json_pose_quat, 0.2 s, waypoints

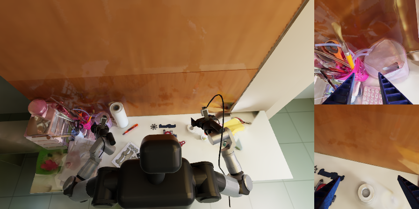R 448 -316 249, 80 21 -56, 26 -96 1, 103. L 462 415 193, 82 37 -43, 10 -84 -53, 44. Camera -114 -16 1353, 52 -1 -85, -4 -100 -2
{"right": {"position": [0.448, -0.316, 0.249], "rotation": [0.059, -0.874, -0.119, -0.467], "gripper": 0.103}, "left": {"position": [0.462, 0.415, 0.193], "rotation": [0.269, -0.841, 0.086, -0.462], "gripper": 0.044}}

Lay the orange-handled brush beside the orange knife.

{"left": {"position": [0.466, 0.446, 0.206], "rotation": [0.294, -0.821, 0.041, -0.488], "gripper": 0.045}}
